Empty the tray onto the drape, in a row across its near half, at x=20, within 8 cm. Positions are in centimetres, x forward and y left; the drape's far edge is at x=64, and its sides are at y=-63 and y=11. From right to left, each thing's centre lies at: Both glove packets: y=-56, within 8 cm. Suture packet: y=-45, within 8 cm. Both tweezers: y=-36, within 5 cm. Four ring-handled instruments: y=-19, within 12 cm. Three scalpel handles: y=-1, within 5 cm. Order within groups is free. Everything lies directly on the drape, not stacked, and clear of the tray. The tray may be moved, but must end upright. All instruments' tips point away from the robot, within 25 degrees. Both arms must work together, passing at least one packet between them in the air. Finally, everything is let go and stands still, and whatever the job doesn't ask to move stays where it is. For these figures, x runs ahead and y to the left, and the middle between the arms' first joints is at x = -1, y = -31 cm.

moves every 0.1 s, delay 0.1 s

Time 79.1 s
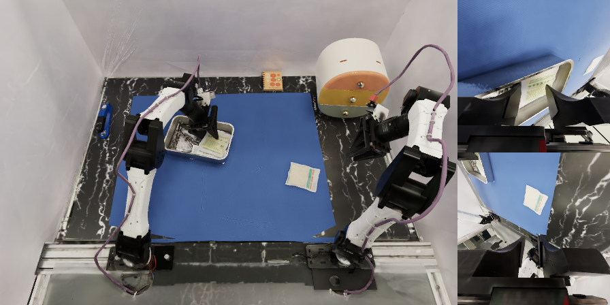C559 R589693363445582514583555503031 L482729406551586504584451475053

L504493501499498497500
L506486500498499494500
L511478499498499490500
L517470498497499486500
L523463496496499482500
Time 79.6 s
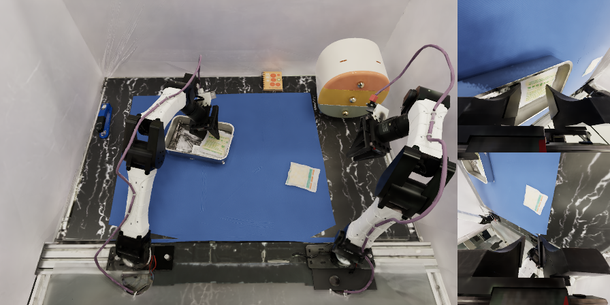C559 R589693363445582514583555503031 L483728406552585503583450477053

L527457496496500480500
L528455497497500480500
L529453498498500480500
L521461499499500484481
L512468502501500488481
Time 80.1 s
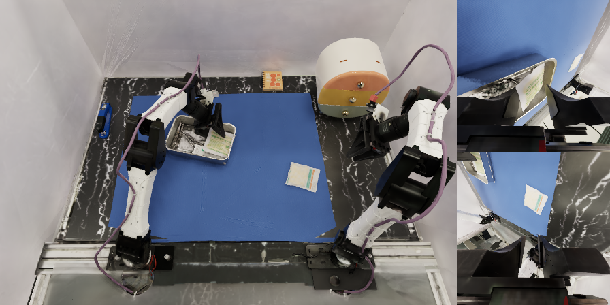C559 R589693363445582514583555503031 L489723403564577498576437482049

L503473505502500491463
L499477507503500492476
L496480507503500493471
L496482507503500493487
L495484508504500495493
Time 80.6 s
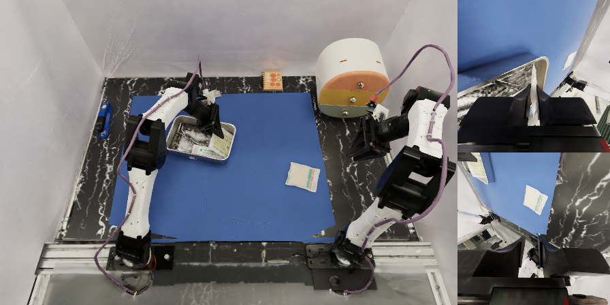C559 R589693363445582514583555503031 L491722402567575497573434482008

L494484508504500495493
L494483508504500495493
L493481508504500495493
L493479508504500495493
L493477508504500495493
L489465508504500495493
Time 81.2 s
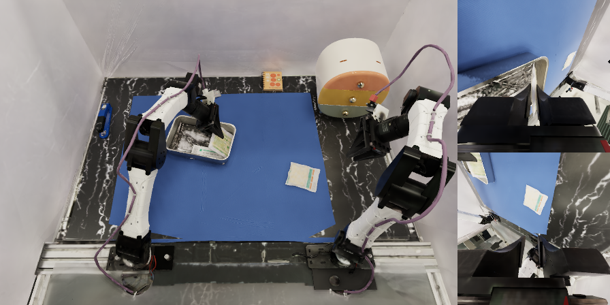C559 R589693363445582514583555503031 L491722402567574497573434482007

L485453509504500496493
L481442510504500496493
L479439509503500496493
L483451502500500496493
L487467496497500496493
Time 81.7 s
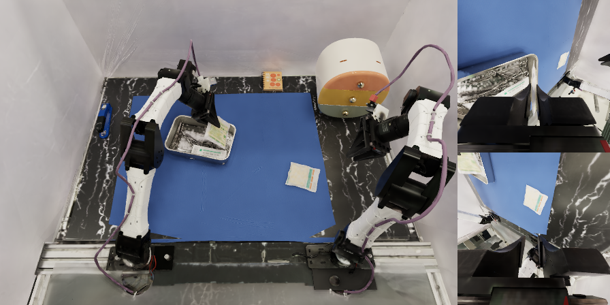C559 R589693363445582514583555503031 L487705407568573503572434478008

L492486492494501497493
L494494493494501497493
L496495498497501496493
L496496500498501496493
L496497501498501496493
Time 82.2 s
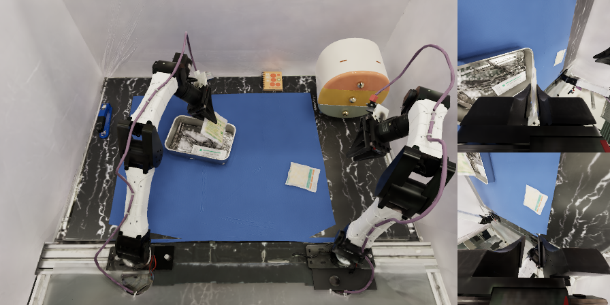C559 R589693363445582514583555503031 L486702405567574501573434480008

L496497501498501496493
L497497501499500496493
L497498501499500497493
L499497500
hold
